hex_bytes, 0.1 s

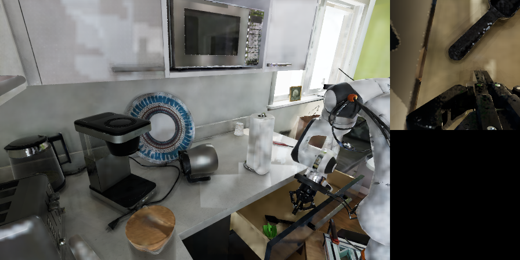R 497 711 726, -49 81 -31, -62 -8 78, 5. Camera 568, 0 36 93, 100 0 0

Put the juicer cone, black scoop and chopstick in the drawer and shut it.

8047F7801800800800FFF
